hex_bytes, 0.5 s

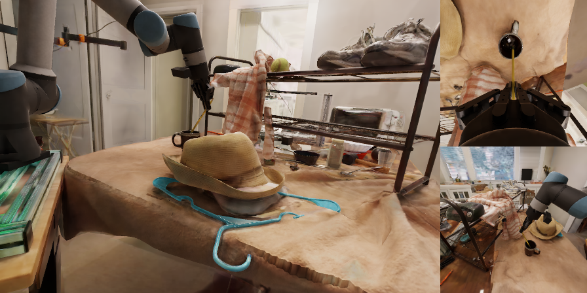R -48 47 888, 27 91 31, -60 -10 80, 7. Camera 237, 2 22 97, 100 -7 0

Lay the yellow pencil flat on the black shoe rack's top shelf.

72B7ED6CC7D07F3967FEF
